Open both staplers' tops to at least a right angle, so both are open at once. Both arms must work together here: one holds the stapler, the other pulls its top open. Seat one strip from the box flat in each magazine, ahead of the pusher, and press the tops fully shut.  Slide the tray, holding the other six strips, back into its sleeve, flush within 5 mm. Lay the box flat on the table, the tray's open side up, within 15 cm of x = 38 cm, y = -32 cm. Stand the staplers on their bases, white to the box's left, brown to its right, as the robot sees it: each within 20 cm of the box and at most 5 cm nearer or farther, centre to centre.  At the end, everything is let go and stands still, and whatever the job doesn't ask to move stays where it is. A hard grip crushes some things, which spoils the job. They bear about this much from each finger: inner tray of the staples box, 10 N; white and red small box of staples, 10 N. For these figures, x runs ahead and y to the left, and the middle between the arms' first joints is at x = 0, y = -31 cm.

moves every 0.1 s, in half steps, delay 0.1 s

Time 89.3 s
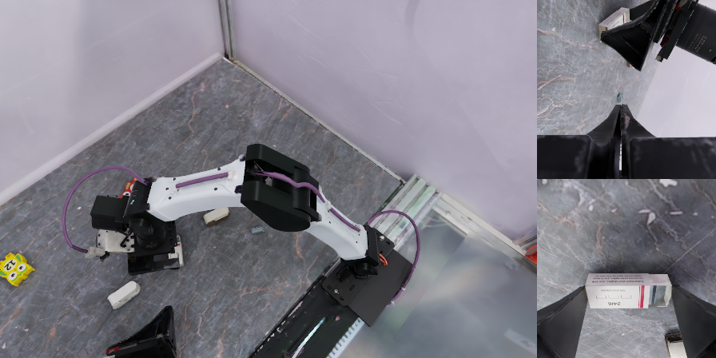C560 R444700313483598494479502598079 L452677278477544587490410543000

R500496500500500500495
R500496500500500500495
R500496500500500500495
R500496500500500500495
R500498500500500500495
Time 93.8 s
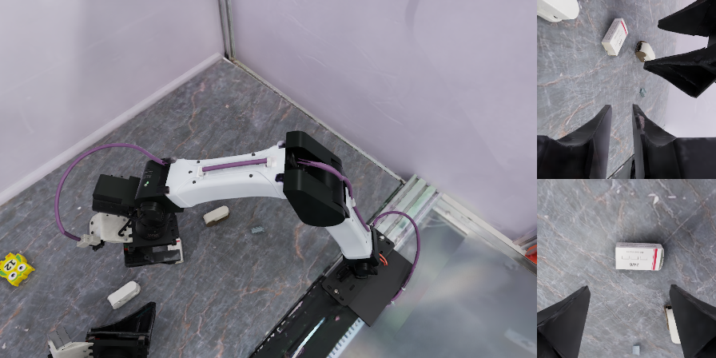C560 R445683310469594487474505596075 L443679279493539592525411539020

R464494482477474551495 L494468517519558543509
R459490478477474553495 L491462520521558544505
R455488477478472558495 L490470515519556543509
R457488475476472559495 L490476513518556541505
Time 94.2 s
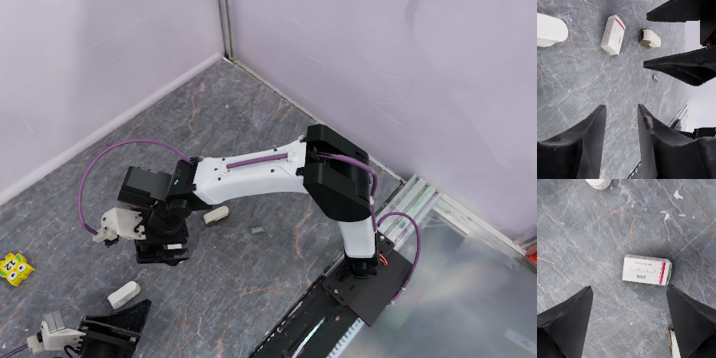C560 R445684308453585474466510594069 L440678280507535593546416528029

R458490477476472559495 L490480510516556543509
R457488478478472560495 L490484507515556541505
R455488477479472562495 L491488503512554541509
R457488475479472562500 L490492501511554540506
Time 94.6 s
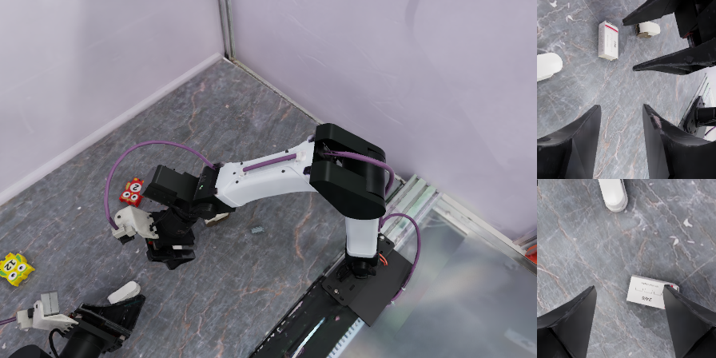C560 R443686305440570461457512589062 L436676282522532592565425511039

R455490474481472563500 L490496498509554538509
R455494474479472565500 L489500497509554536506
R452510468479472562500 L490502493508552534509
R453532462476474556500 L492504491508552534506
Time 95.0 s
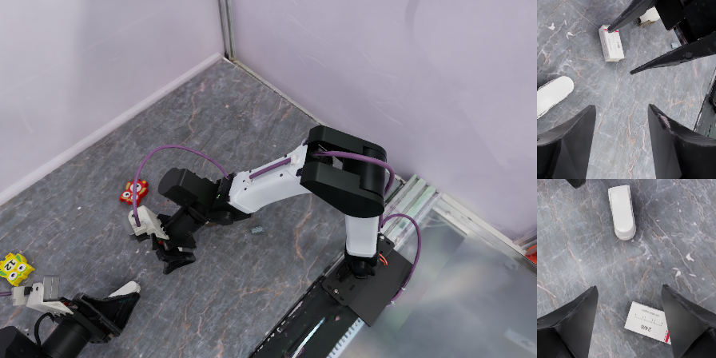C560 R439686302428549450446507584060 L432676284535534587579439493049

R451540458482478542500 L493502490508552534507
R448532458488484534500 L492504489508552534500
R460508467494488525500 L492506489508552531505
R471494475497490520500 L492506486507552530500
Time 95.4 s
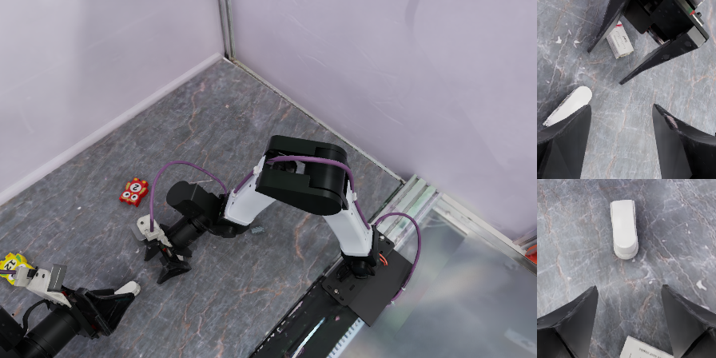C560 R434694299425533442440505580060 L428676286545539580585456473057

R479490484497492514500 L493508484507552530500
R485496493496494510500 L496506482507552527500
R489504491497494506500 L497506480507550527500
R492508491497494503500 L496506482507550524500
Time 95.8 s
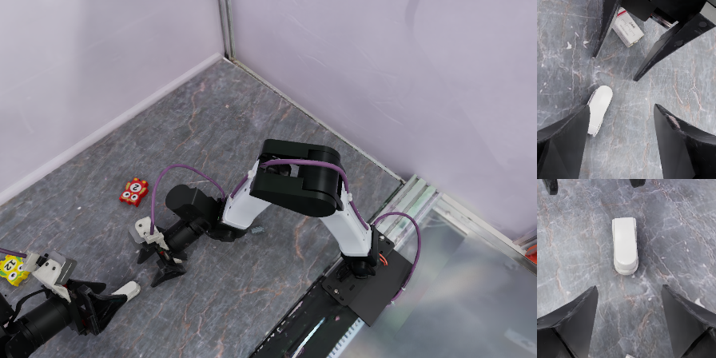C560 R431692297424528441439501579060 L424677287554547570584473454059

R494512494499494501500 L495508483507548524500
R497508494 L490510484505548526500
R500504497 L489516483505546526500
L489518483504546527500
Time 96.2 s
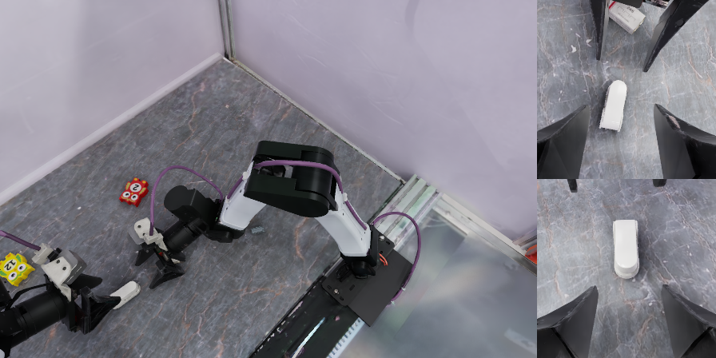C560 R430693296425527439437502578060 L421679288560553559575488435059

L495514480501534518500
L503514483500524511500
L513514485497516503500
L516514490497512500500
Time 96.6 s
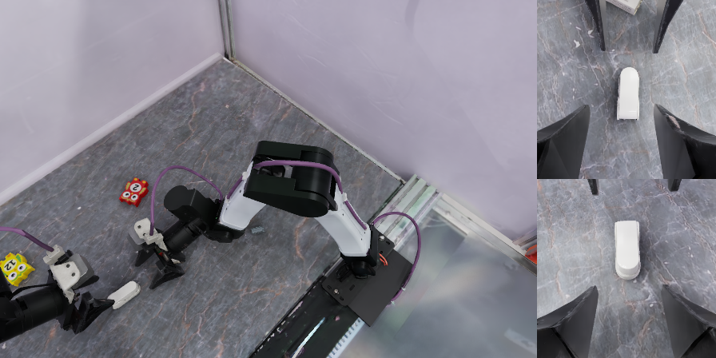C560 R430693296426526439437502577060 L418682288561560552565499424059

L516516493497510497500
L514516495497508497500
L517516497499508496500
L517514495497506494500
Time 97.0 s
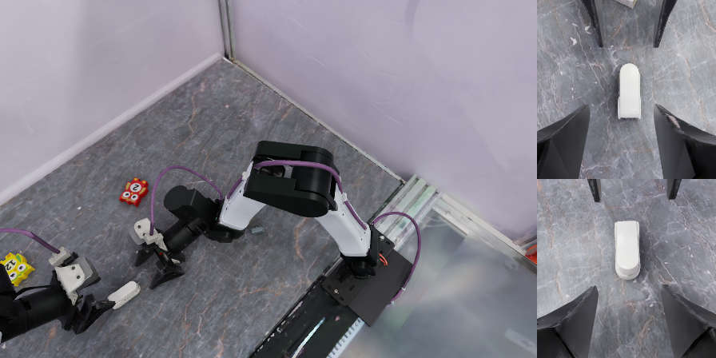C560 R430693296426526439437502577060 L418684288561561550563501422059

L516510493497504494500
L516506490496504493500
L514506489496504493500
L516506488494504491500
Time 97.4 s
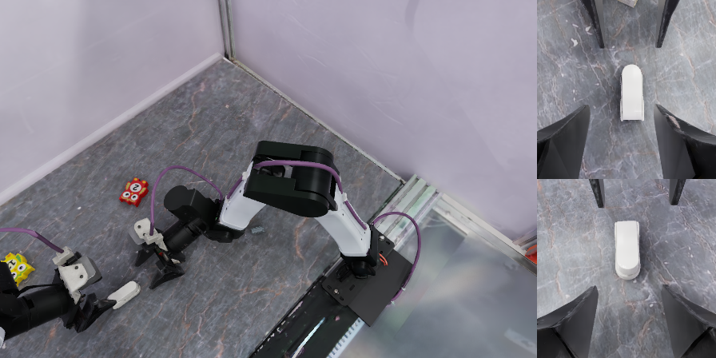C560 R430693296426526439437502577060 L418685289561562550562502422059

L516506488494502491500
L516504490496502493500
L514500492496502493500
L513498493497502494500
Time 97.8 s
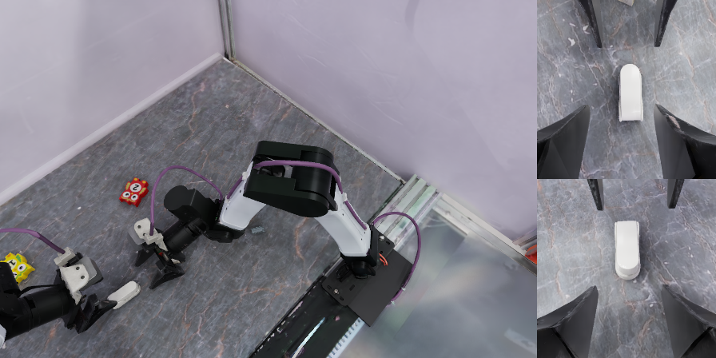C560 R430693296426526439437502577060 L418686289562562549561501421059

L510498493499500493500
L506498497
L503498500
L503496503
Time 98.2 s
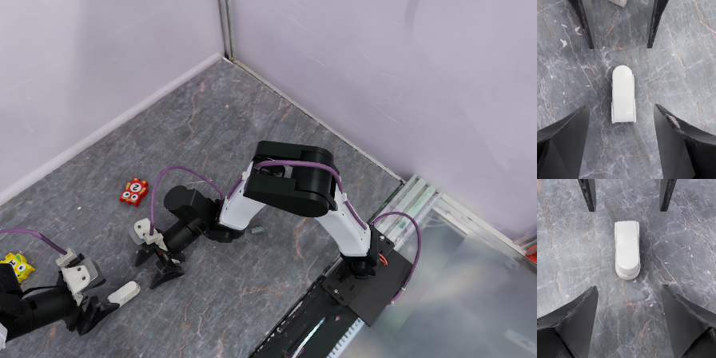C560 R430693296426526439437502577060 L420686287563561547561499421059

L501498501
hold
hold
hold
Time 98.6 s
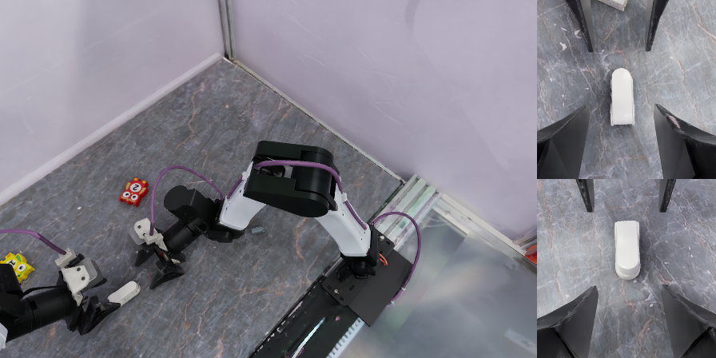C560 R430693296426526439437502577060 L420685288564560548561498420059

hold
R487506490500498500500 L506512506
R475512480 L510526510500496500500
R475512480 L507524510
R479518476499496499500 L505526514
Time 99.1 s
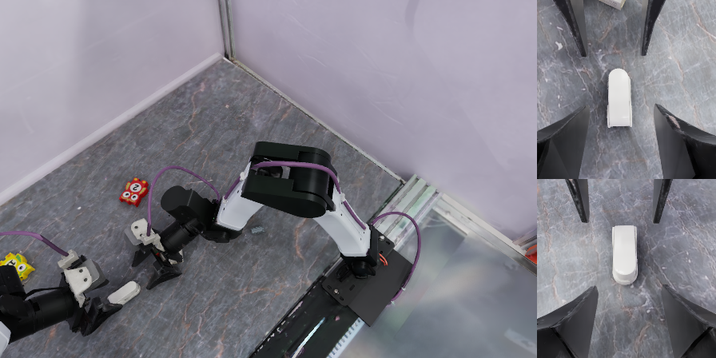C560 R428693295426526438436501577060 L421688287564560547561497421059

R482518478 L500520520503494503500
R483514486 L500516517503494503500
R483512486 L501516516
R486510486 L498514516
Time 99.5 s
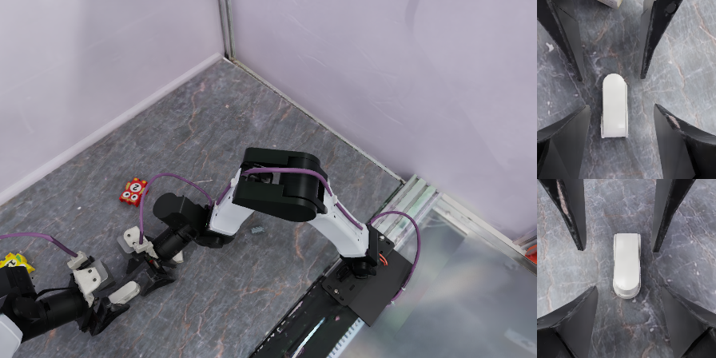C560 R426695292427526437434501576060 L423691288564560548562497421059

R483510486 L497514517
R486508488 L496512513
R492508491 L498514513
R496504496 L500514511
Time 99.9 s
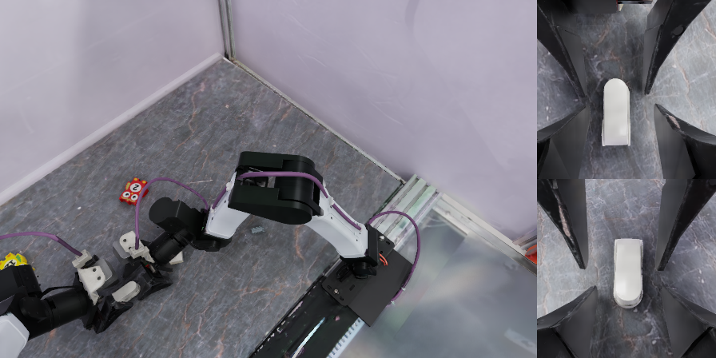C560 R424696290428527436434500575060 L424693289564560549562497422059

R497502497 L501516513
L497512511
L494508511
L491504508
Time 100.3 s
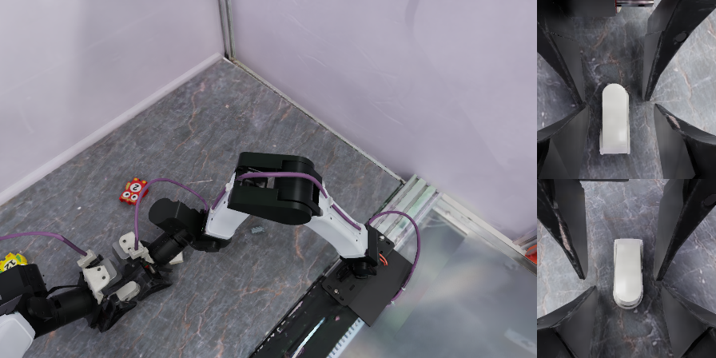C560 R424697290427527437434501575060 L425695290564559548562497422059

L493502507
R497496500 L494502506
R497494500 L493502504
R499496501 L494502503
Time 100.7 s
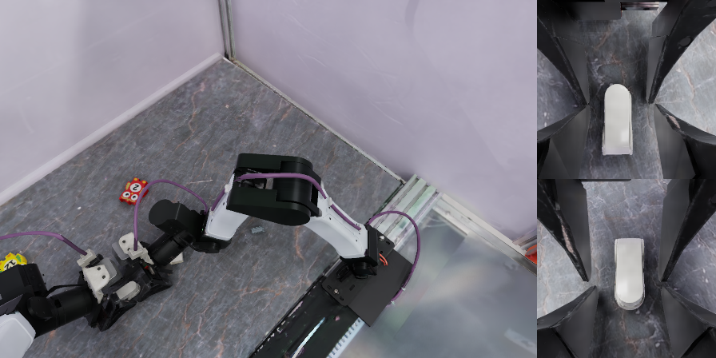C560 R423697290427527437435502576060 L425695290564559549563497422059

L494502503
L496504501
L497504500
L497504500
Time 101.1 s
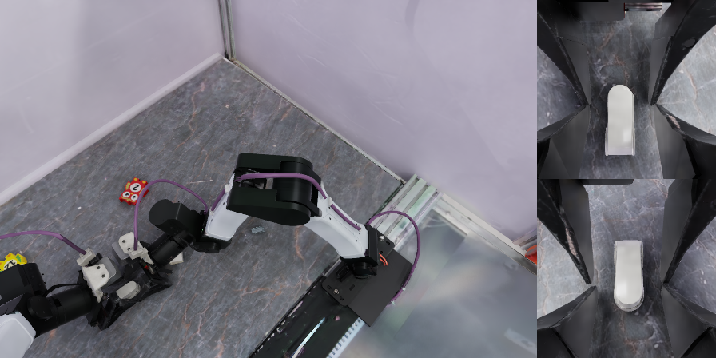C560 R423697290427526437435502576060 L424695291563559550563498422059

L499504499
hold
hold
hold
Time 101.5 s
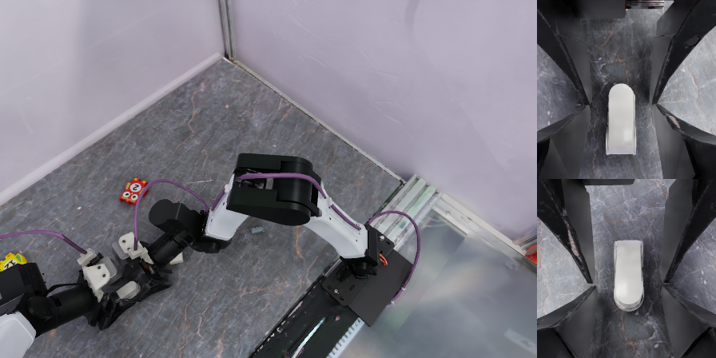C560 R423697290427526437435502576060 L424695291563560550563498423059

hold
R500500500500500500460 L500500500500500500477
R500500500500500500460 L500500500500500500477
R500500500500500500463 L500500500500500500482
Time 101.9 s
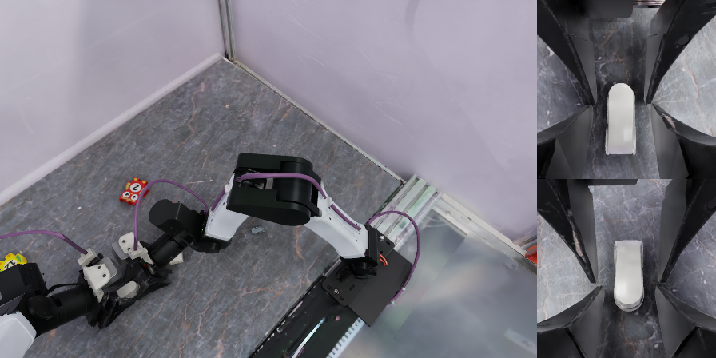C560 R423697290427526437435502576038 L424695291563560550563498423045

R500500500500500500486
R500500500500500500486
R500500500500500500486
hold
L500500500500500500482
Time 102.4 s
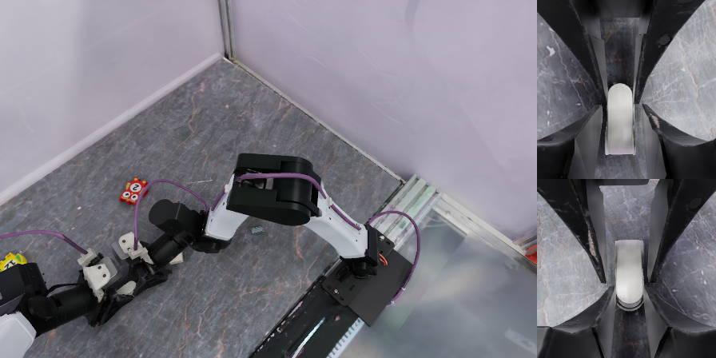C560 R423697290427526437435502576027 L424695291562560550563498423036

L500500500500500500482
L500500500500500500487
hold
hold
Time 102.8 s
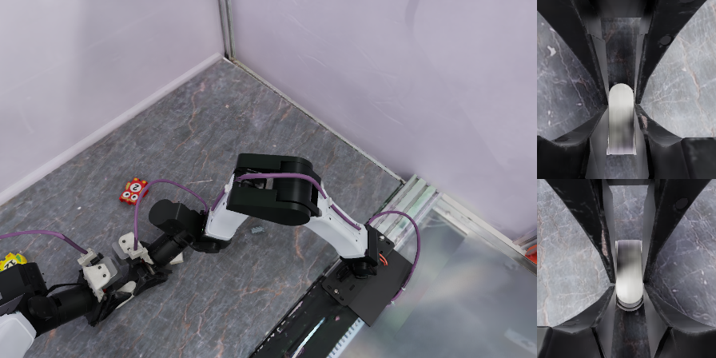C560 R423697290427526437435502576027 L424695291562560550563498423022

hold
L500492497499500499507
L500486497
L497482497
L494476497
L492470494503502497500
L492466491
L489462491507502493500
L486460491510502490500
R501504501 L483458491511500489500
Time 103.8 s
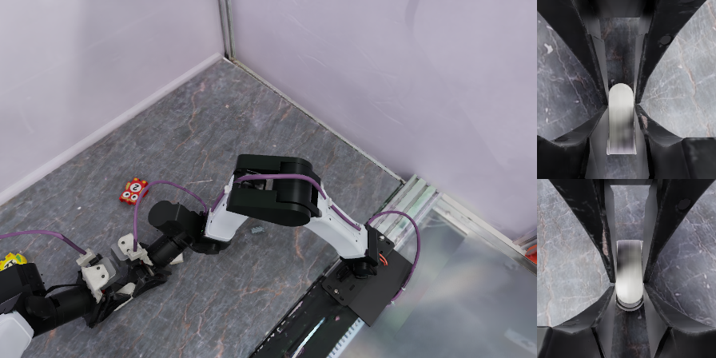C560 R423696289427526436434502575027 L424695290563560549563497422022

R503506503 L480456491514500489500
R506510503 L479460487513500487500
R507512504 L476462484513500487500
R508514506502502493490 L473464484511498489500
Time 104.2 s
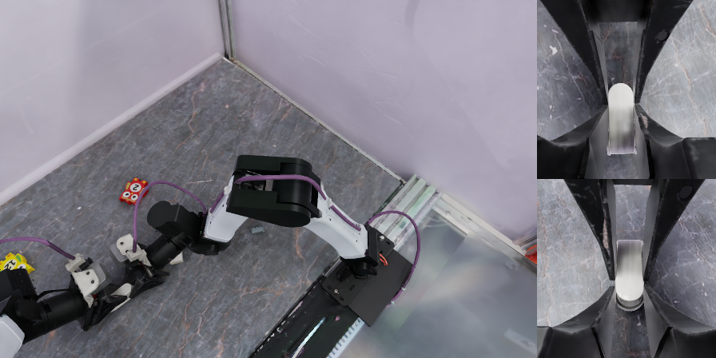C560 R422694288427524436434500575027 L423692289566555551562498421023

R510518507500502492490 L472468483510498487500
R511520509500502492490 L468472478509496489500
R511520509502502490490 L464474477509496489500
R513522510500502489490 L461478474507494490500
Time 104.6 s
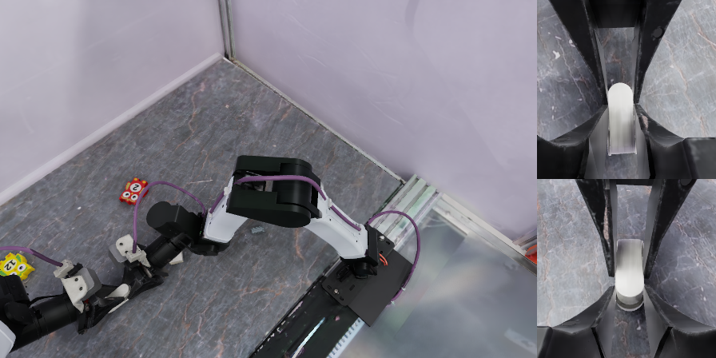C560 R422694287427523436434498575027 L422690288571548552560499420023

R513522510500502489490 L457482472504494493500
R514524512500502489490 L454486470503494494500
R513526513500502489490 L450490468501494496500
R515526513500502489490 L448496467500492497500
